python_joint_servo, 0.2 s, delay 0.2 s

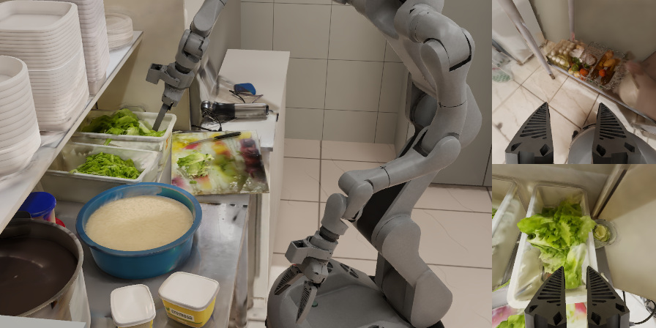R joints 69 -49 -154 -95 160 -6 -48, 590 -443 110, 29 -33 -90, -54 -83 14, 54. L joints 67 0 -1 -101 0 55 1, 436 241 -191, 48 2 -88, 2 -100 -1, 119. Base. Camera 1091 1435 1101, -34 -78 -52, -92 40 0
right.servo_j([1.208, -0.854, -2.696, -1.663, 2.794, -0.096, -0.839])
right.gripper.move(0.054)
left.servo_j([1.169, -0.007, -0.015, -1.762, 0.003, 0.963, 0.015])
left.gripper.move(0.119)
base.move(0.000, 0.000, 0.000)

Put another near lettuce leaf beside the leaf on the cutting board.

right.servo_j([1.187, -0.848, -2.693, -1.652, 2.791, -0.091, -0.832])
right.gripper.move(0.055)
